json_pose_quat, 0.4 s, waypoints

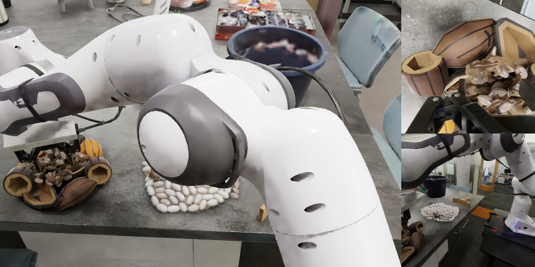R 485 543 89, -1 0 -100, -32 95 0, 71. Camera -124 199 717, 76 -1 -65, 0 -100 1
{"arm": {"position": [0.485, 0.543, 0.089], "rotation": [0.003, 0.160, -0.987, -0.001], "gripper": 0.071}}

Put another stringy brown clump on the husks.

{"arm": {"position": [0.487, 0.540, 0.105], "rotation": [0.003, 0.159, -0.987, 0.000], "gripper": 0.072}}
